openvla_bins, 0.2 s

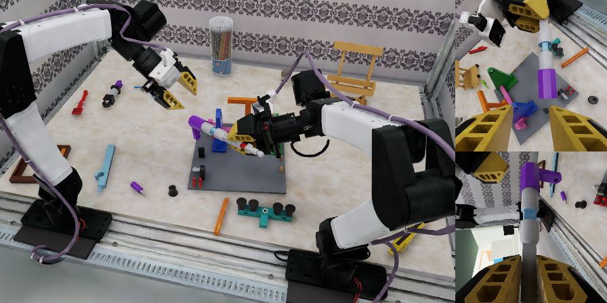R 12 -23 810, -96 21 21, 29 66 69, 14. L -93 -119 873, 71 65 26, -63 76 -19, 37. Camera 755, -1 -71 -70

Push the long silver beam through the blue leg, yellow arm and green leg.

127 127 128 130 127 129 0 125 128 125 118 128 127 101
